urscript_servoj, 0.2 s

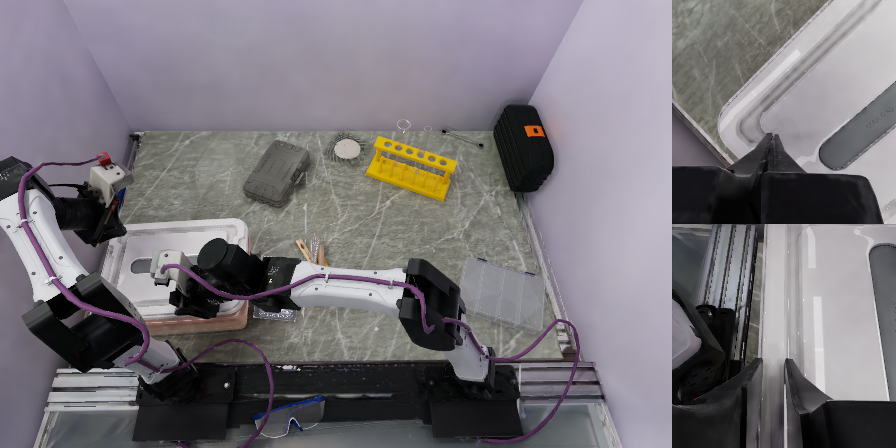R joints 75 120 99 -4 -17 -7, 115 289 200, -5 91 -40, 100 5 -1, 17. L joints 39 87 89 -84 39 78, 264 419 237, 48 -42 -77, -66 -75 0, 0. Camera -166 9 965, 52 -3 -86, -2 -100 2
servoj([1.3026, 2.0963, 1.7297, -0.0682, -0.2959, -0.1241]) # right
rq_move(206) # right
servoj([0.6835, 1.5261, 1.5600, -1.4656, 0.6754, 1.3535]) # left
rq_move(255) # left

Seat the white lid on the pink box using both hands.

servoj([1.2951, 2.1094, 1.7695, -0.1161, -0.3221, -0.1211]) # right
rq_move(255) # right
servoj([0.6857, 1.5479, 1.5043, -1.4328, 0.6877, 1.3546]) # left
